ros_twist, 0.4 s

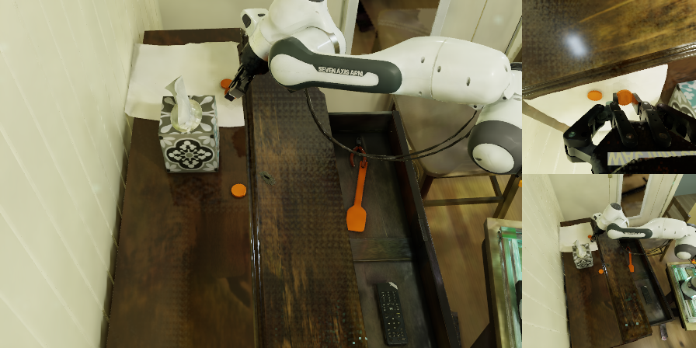R 799 -317 431, 48 -3 -88, 8 100 1, 31. Camera 579 642 1374, 10 -61 -79, -99 -15 0

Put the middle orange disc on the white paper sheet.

twist: {linear: {x: 0.005, y: -0.010, z: -0.019}, angular: {x: 0.00, y: -0.02, z: -0.02}}
gripper: {position: 0.000}
